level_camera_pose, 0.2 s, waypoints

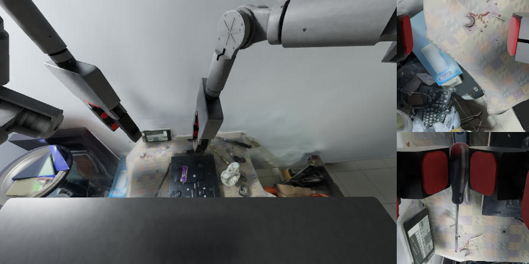R -3 527 347, -15 98 8, 7 9 -99, 3. L -304 453 348, 8 100 2, 86 -6 -51, 106. Base. Head 0 52. Camera 638, 1 79 61, 100 -1 0
R499632337485598508507509401003 L424613337508600502586494449106 B500500500 E500500

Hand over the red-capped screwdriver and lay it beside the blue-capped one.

R499632337484598508507509401000 L438614339512599503571494430106
